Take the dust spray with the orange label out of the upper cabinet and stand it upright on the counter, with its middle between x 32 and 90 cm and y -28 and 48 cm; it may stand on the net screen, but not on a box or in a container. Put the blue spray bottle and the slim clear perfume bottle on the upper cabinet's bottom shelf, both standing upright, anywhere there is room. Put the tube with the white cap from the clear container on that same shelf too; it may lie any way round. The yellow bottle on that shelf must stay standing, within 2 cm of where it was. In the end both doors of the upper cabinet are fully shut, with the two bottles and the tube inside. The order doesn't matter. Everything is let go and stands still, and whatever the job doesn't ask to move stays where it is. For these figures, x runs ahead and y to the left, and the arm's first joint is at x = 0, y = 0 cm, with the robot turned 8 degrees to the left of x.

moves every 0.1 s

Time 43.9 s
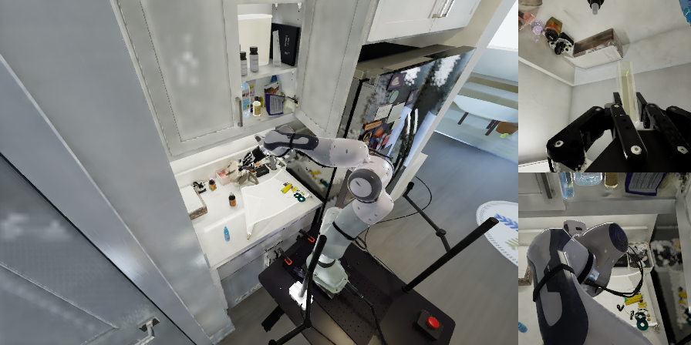C541 R472681470424565495506501400023e599623384

R529437535499524500490
R529438537499525499490
R530439537499526499490
R529440538499526499490
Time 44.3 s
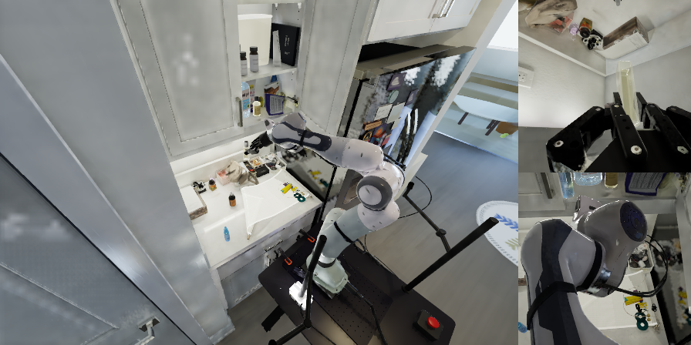C541 R482660480425564515480501402023e604624377

R529441538499526499490
R529442539498527498490
R529445538498528498490
R528448537497528498490
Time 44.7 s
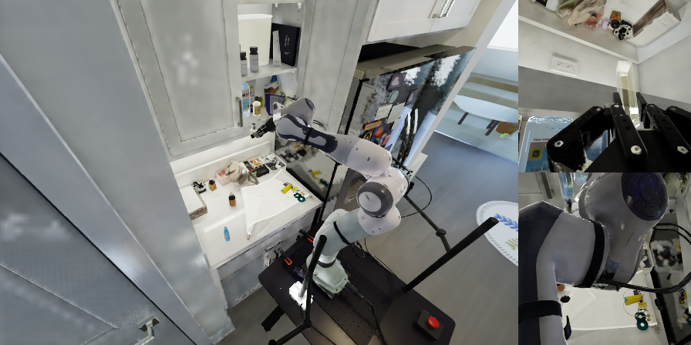C541 R490643488430563534457501410023e604624371

R527454533497527498490
R527458532496527497490
R524462536496527497490
R520464543495528497490
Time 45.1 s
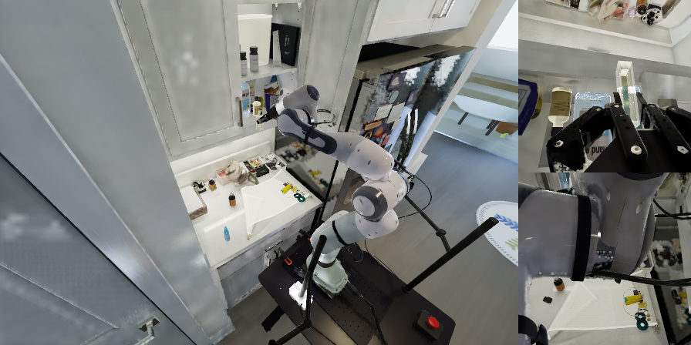C541 R500624496444562555430501428023e598624367

R504478551495522497490
R490492557495515497490
R482504557495510497490
R476512559495506497490
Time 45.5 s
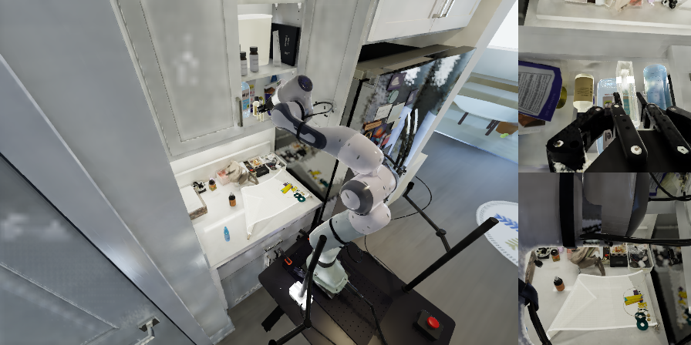C541 R499618507453562562420500440023e590622373

R473514558496503497490
R473514553496502497490
R474513550497501497490
R476512546498501497490
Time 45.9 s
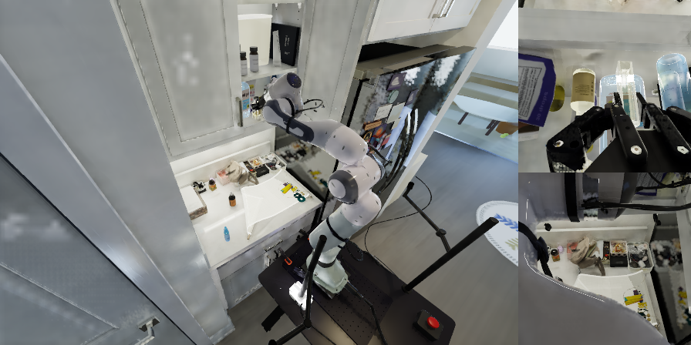C541 R493620517454564562419499441023e584621383

R480511541498501498490
R483511537
R486511533
R490510527
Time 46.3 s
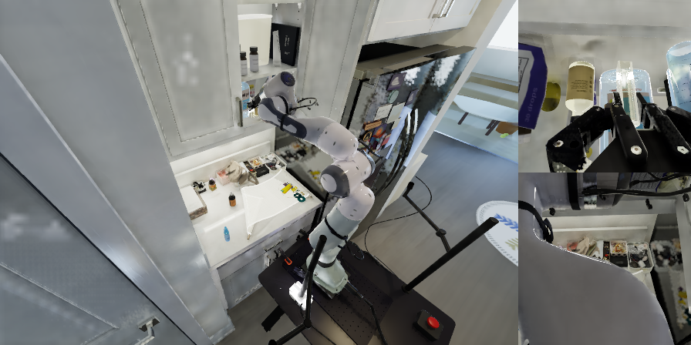C541 R487622525455564562419499442022e578622390

R493512522
R495515519
R497517517
R497518516
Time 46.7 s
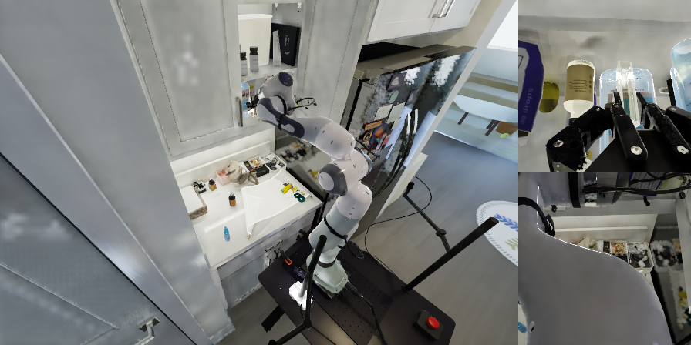C541 R486623527455564562419499442022e577622392

R497520516
R498520515
R498519514
R499517512
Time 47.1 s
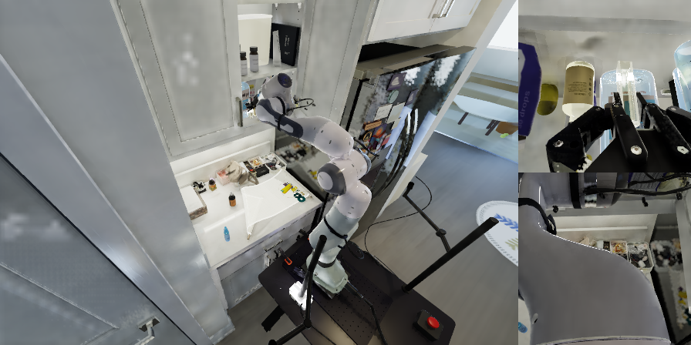C541 R485624528455564562419499442022e577622393

R500516511
R501515510
R501515510
R501513510
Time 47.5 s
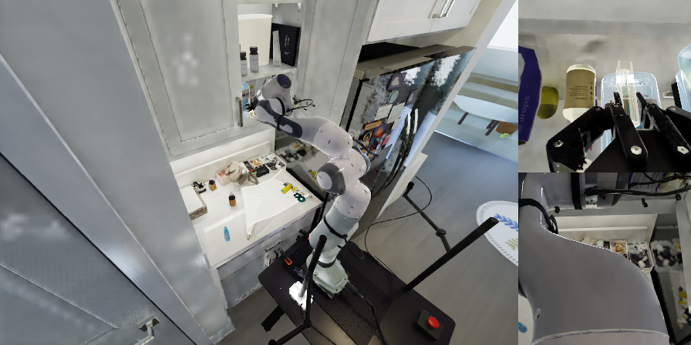C541 R485626529455565562419499442022e576622394

R500509508
R499504504
hold
hold
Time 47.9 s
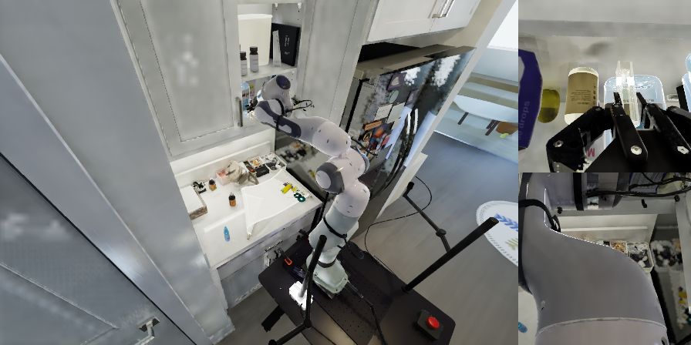C541 R485628531456565562418499442023e576623395

hold
R500501500499499499516
R500501500499499499516
R500501500499499499516
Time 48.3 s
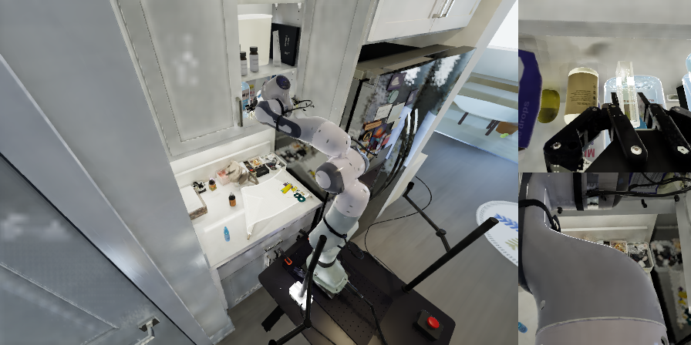C541 R485628531456565562418499442033e575623395

R500500499499499499509
hold
R501498498
R501498499
